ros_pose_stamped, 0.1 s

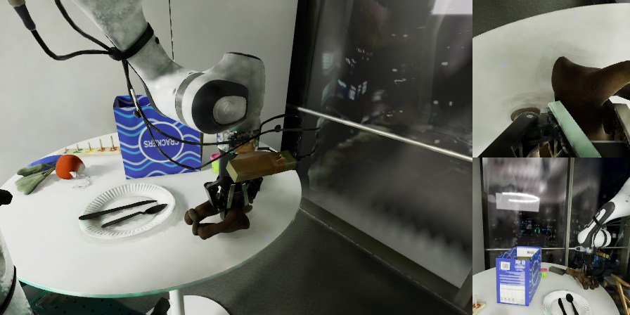R 398 -169 50, -3 3 -100, -79 61 5, 40. Camera -57 -361 435, 83 34 -44, 40 -92 4
pose: {position: {x: 0.3984, y: -0.1692, z: 0.0497}, orientation: {x: 0.443, y: -0.896, z: -0.022, w: 0.007}}
gripper: {position: 0.0405}

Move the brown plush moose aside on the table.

pose: {position: {x: 0.4007, y: -0.1742, z: 0.0310}, orientation: {x: 0.435, y: -0.900, z: -0.001, w: 0.002}}
gripper: {position: 0.0009}
